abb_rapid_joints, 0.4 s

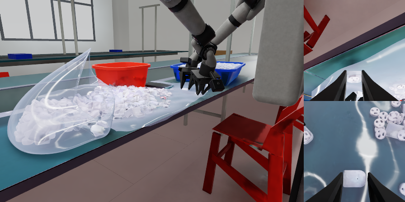R joints -48 48 -76 -58 20 -34 -57, 395 -225 14, -13 62 -77, 98 21 0, 34. L joints -65 -3 -107 -90 -63 -6 -49, 287 -165 16, 31 -21 -93, 55 83 0, 21. Camera -100 601 213, 62 -73 -27, -76 -65 0
T_ROB_R: MoveAbsJ [-48.4,47.8,-76.3,-57.7,20.4,-33.6,-56.9], vmax, fine, tool0;
T_ROB_R: g_MoveTo 34.1;
T_ROB_L: MoveAbsJ [-65.1,-2.6,-107.2,-89.7,-63.2,-5.9,-49.3], vmax, fine, tool0;
T_ROB_L: g_MoveTo 20.9;

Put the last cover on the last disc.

T_ROB_R: MoveAbsJ [-49.4,48.5,-77.0,-58.9,20.9,-33.0,-57.1], vmax, fine, tool0;
T_ROB_R: g_MoveTo 23.6;
T_ROB_L: g_MoveTo 13.7;
